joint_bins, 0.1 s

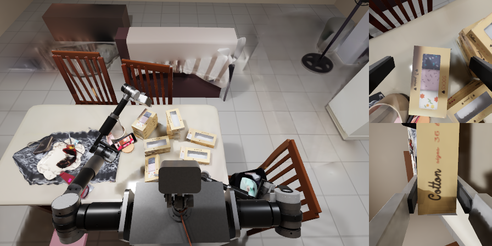R joints 123 -76 -160 -89 65 20 59, 303 139 64, 24 92 -31, -8 -30 -95, 35. L joints -142 -88 125 -77 -27 94 -13, 733 230 265, 39 -18 -90, -41 -91 0, 82. Camera -132 4 1282, 57 -3 -82, -2 -100 2

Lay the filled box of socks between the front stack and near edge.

122 126 134 129 132 132 119 109 128 128 128 128 128 128 128 255
